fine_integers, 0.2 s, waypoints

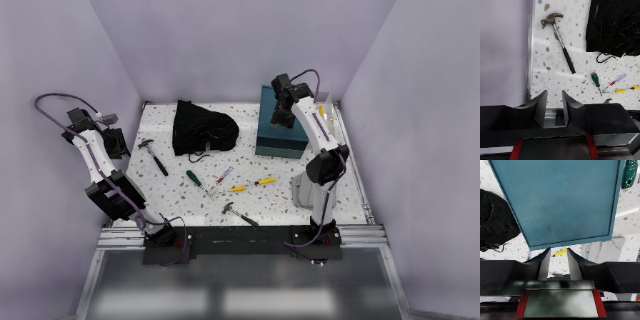R 409 -166 213, 37 -8 -93, -31 -95 -4, 37. L 287 475 203, 42 -2 -91, 19 -98 11, 30. Camera -173 12 964, 49 0 -87, -1 -100 0
40881,-16594,21345,30204,-4925,6023,3688,28694,47527,20297,29884,3223,6541,3001

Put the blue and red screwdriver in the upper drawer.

38490,-13949,21816,29613,-6161,6117,3639,28695,47532,20309,29884,3222,6559,2992
